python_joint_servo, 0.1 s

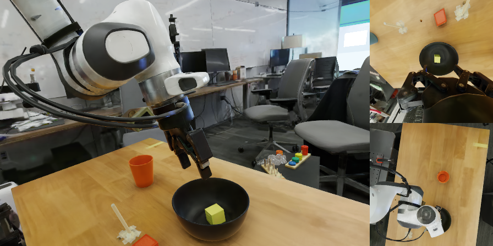R joints -4 22 -10 -130 -20 164 17, 566 -140 131, 17 -19 -97, 20 97 -16, 83. Camera 311 -454 356, 58 77 -27, 78 -62 -10
arm.servo_j([-0.061, 0.388, -0.173, -2.272, -0.358, 2.858, 0.300])
arm.gripper.move(0.083)

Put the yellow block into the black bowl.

finish()
